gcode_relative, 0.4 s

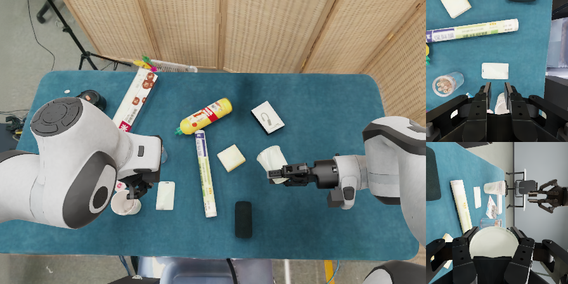R 408 -187 199, -6 95 -30, 3 30 95, 46. L 367 141 250, -1 -13 -99, -100 -9 3, 20. Camera 232 -36 865, 37 3 -93, 8 -100 0

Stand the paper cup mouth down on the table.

T1 G91 G1 X-17.2 Y-10.0 Z-30.6 A-11.8 B36.7 C-18.9 S46.0
T2 G91 G1 X-19.5 Y62.7 Z-71.2 A3.3 B0.2 C0.0 S19.6
